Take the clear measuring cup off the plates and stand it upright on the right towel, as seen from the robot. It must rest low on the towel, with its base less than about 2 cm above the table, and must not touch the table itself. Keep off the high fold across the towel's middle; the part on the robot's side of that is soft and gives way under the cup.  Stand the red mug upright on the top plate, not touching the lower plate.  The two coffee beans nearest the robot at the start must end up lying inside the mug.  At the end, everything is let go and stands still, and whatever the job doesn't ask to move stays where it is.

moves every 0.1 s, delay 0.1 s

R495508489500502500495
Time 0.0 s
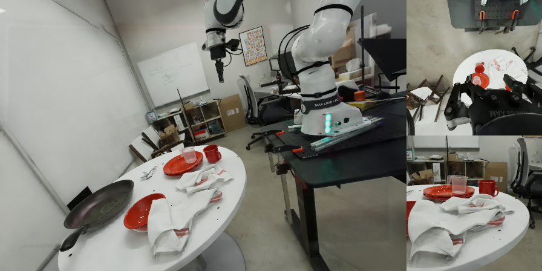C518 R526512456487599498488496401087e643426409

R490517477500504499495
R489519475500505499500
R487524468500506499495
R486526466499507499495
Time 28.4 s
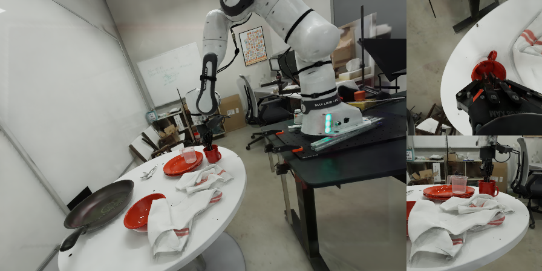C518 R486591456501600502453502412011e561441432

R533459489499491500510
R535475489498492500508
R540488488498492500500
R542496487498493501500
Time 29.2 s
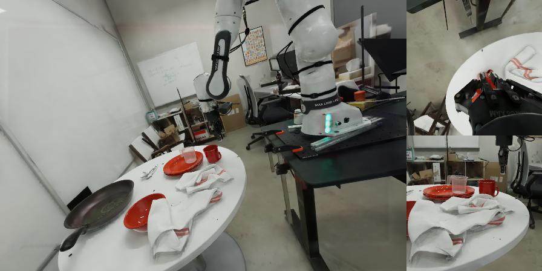C518 R508582450503600501464502407022e577429426

R531507490499493504500
R528511491500494504500
R524515492500494503500
R515511496500495503500
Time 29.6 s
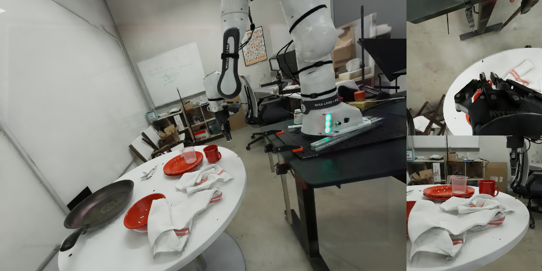C518 R518585446503600500469501405022e580428425

R506512501500496503500
R499514505500497503500
R497517507500498503500
R496518507
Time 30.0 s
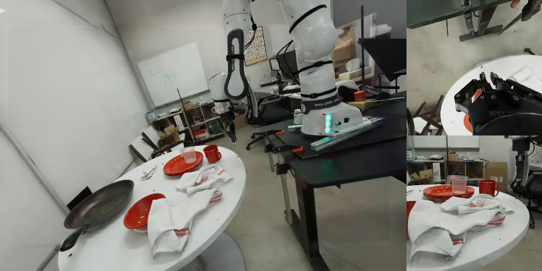C518 R522588444502600500471501404022e579428426

R495518507
R495517506
R494516506
R493515506
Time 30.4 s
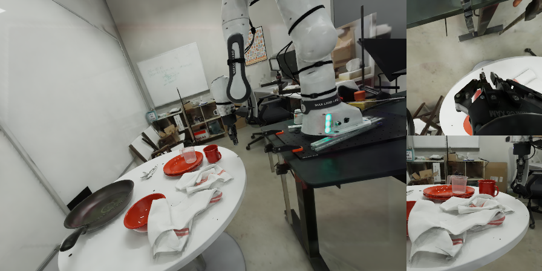C518 R523592444502600500471500404022e576430428

R493514506
R492511506
R491509505
R490507505
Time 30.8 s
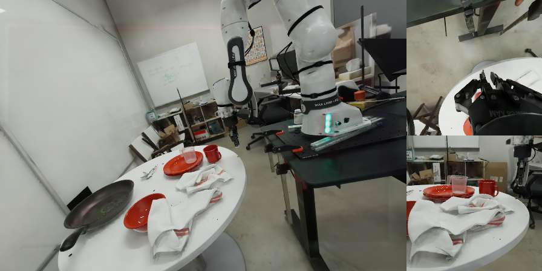C518 R524594444502600499471500404022e574431429

R489505505
R489505506
R489504506
R491504506
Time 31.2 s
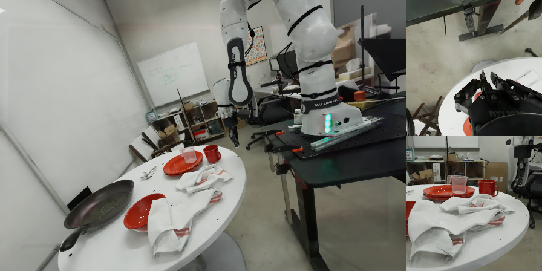C518 R523595445501600500471500404022e573432429

R493504504
R496503503
R498502501
hold
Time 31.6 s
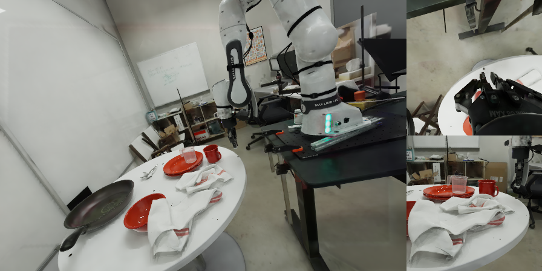C518 R521596446500600500472500404022e571433430

hold
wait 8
R500510500
R500519500
R500527499
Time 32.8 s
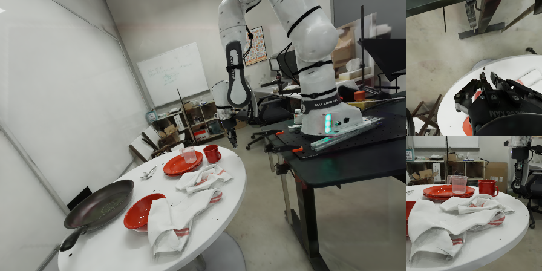C518 R521597446499600500472500404022e570434430

R500526499
R499526500
R497523501
R496521501
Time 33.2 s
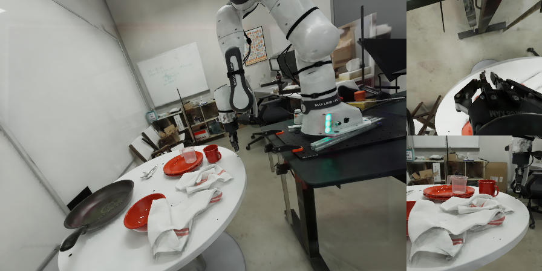C518 R522603445500600500472500404022e565438432

R496519501
R497517501
R497514501
R497513501
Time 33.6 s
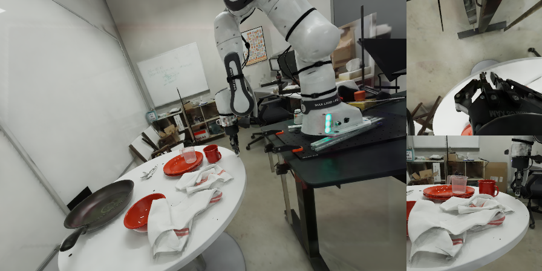C518 R522606446500600500473500404022e562440433

R497514500
R498514500
R498512500
R498509500
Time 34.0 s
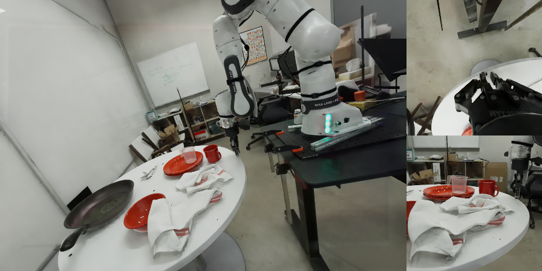C518 R522608446500600500473500404022e560442433

R498507500
R498506500
R498505500
R498505500
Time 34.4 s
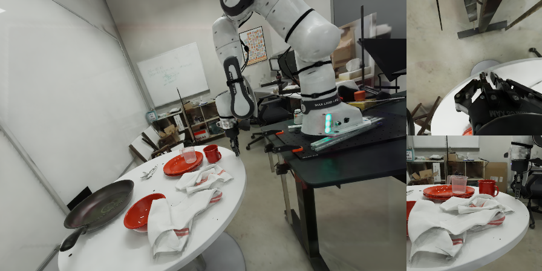C518 R521609446500600500473500404022e559443433

R499504500
R499502499
hold
hold
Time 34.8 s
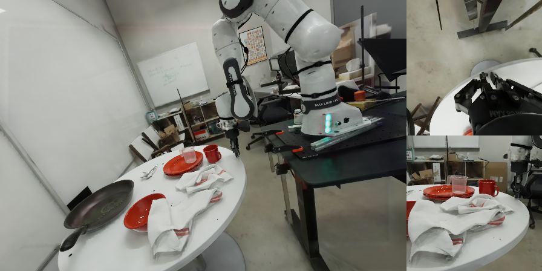C518 R521610446500600500473500404022e558444434

hold
hold
hold
hold
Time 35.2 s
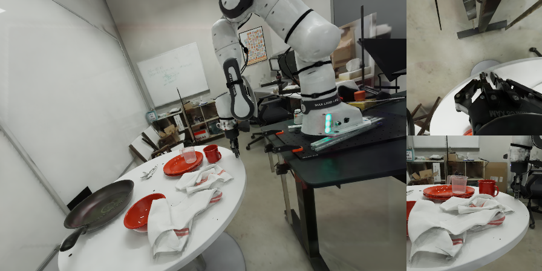C518 R521610446500600500472500404022e558444434

R501499500500500500478
R501499500500500500478
R501499500500500500481
R501499500500500500491
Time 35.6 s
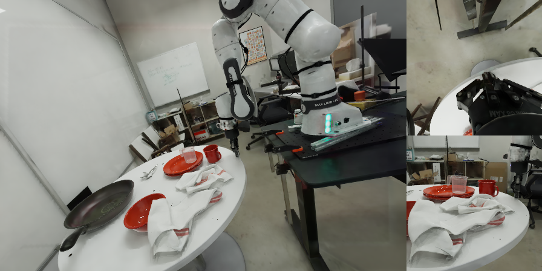C518 R521610446500600500472500404003e558444434

hold
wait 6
R501482500
R501465500
R499448501500503499497
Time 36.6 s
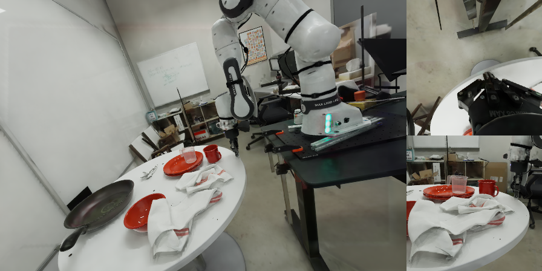C518 R520608446499600501472500404003e561441433

R498436500500504499497
R489434502500506499497
R481438505499507499497
R472454507499508499497
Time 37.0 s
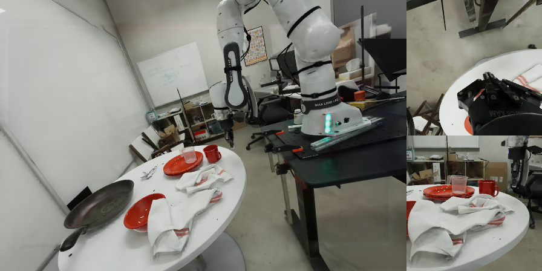C518 R516591448499600502468502405003e571433428

R464470509498507499497
R464484509498506499497
R460495509498506498497
R459502509497505498497
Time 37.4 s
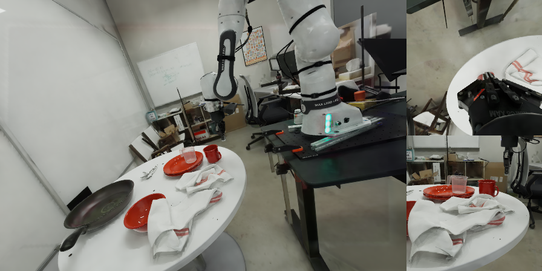C518 R506582451498600503463502407003e576429426

R459506508497505498497
R468509504497503498497
R472510502497503498497
R475510500497503498497
